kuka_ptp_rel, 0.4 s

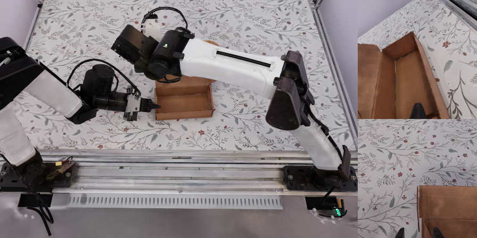R joints 67 137 129 -51 40 50, 316 82 170, 75 12 -65, 12 -99 -5, 29. L joints -41 105 25 51 40 49, 203 73 64, 7 -93 -36, -87 11 -47, 0. Camera -179 13 750, 45 -1 -90, 1 -100 2

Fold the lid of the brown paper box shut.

R: PTP_REL {A1 0.01, A2 0.18, A3 0.41, A4 -0.20, A5 0.02, A6 0.01}
R: GRIP(30.0)
L: PTP_REL {A1 -0.13, A2 0.04, A3 0.05, A4 0.05, A5 -0.11, A6 -0.08}
